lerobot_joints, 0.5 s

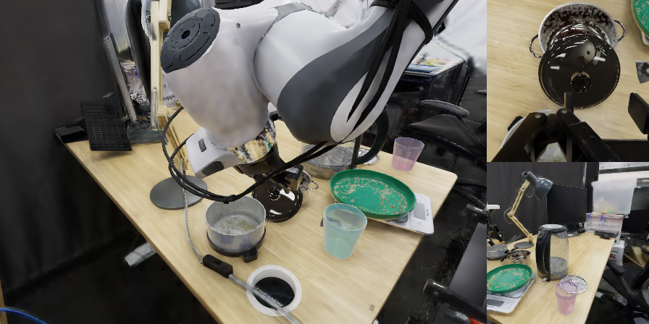R joints 25 26 10 -119 -47 122 -39, 493 195 116, 17 -57 -80, -96 -28 0, 60. Camera 209 526 406, 66 -58 -49, -67 -74 -2
{"j1.pos": 25.2, "j2.pos": 26.5, "j3.pos": 9.7, "j4.pos": -119.5, "j5.pos": -46.7, "j6.pos": 122.1, "j7.pos": -39.5, "grip.pos": 68}

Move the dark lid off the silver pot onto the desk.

{"j1.pos": 25.2, "j2.pos": 29.4, "j3.pos": 8.6, "j4.pos": -118.2, "j5.pos": -50.4, "j6.pos": 124.2, "j7.pos": -39.9, "grip.pos": 68}
